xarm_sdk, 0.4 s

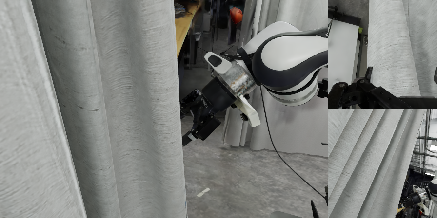R 473 -136 351, 62 36 -70, -52 86 -1, 88. Camera 307 372 736, 31 -80 -51, -93 -36 0
arm.set_servo_cartesian([472.7, -135.9, 351.0, -179.1, 45.7, -148.1])
arm.set_gripper_position(850)

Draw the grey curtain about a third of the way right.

arm.set_servo_cartesian([460.0, -129.6, 352.5, -179.9, 45.1, -148.3])
